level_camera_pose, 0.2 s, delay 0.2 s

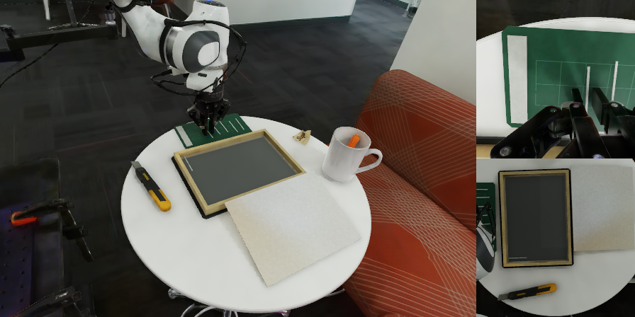R -41 535 706, -1 100 0, 86 1 51, 18. Camera 551, 6 67 74, 100 -9 0
R490634427499600500586501551018

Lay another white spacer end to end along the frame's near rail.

R490634427500600500586501551018
